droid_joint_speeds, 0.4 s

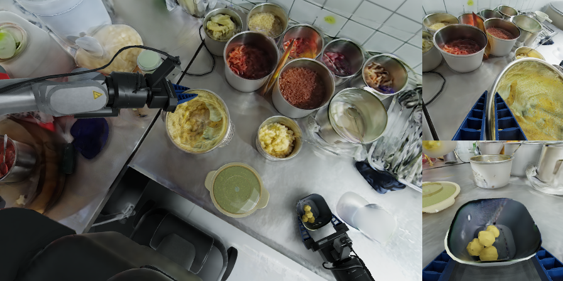R joints -36 -60 112 -41 126 77 112, 328 -333 14, 57 74 -36, 79 -61 0, 89. L joints -42 88 -59 -114 -62 -8 -62, 448 193 211, 60 -60 -53, -60 -78 19, 10. Camera 223 4 839, 20 11 -97, 49 -87 0

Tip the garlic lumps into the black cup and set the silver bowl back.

[0.00, 0.00, 0.00, 0.00, 0.00, 0.00, 0.00, 0.52, -0.01, 0.03, 0.00, -0.01, 0.21, -0.06, 0.07, 1.00]
